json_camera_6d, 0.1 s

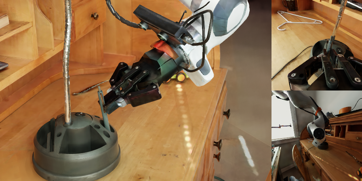R -52 26 761, -76 61 -24, -55 -40 73, 12. Camera 463, 0 -91 -42
{"arm": {"position": [-0.052, 0.026, 0.761], "rotation": [-0.345, -0.686, -0.640, -0.553, -0.402, 0.729], "gripper": 0.012}}

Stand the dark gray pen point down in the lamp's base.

{"arm": {"position": [-0.051, 0.033, 0.764], "rotation": [-0.341, -0.689, -0.639, -0.558, -0.400, 0.728], "gripper": 0.000}}
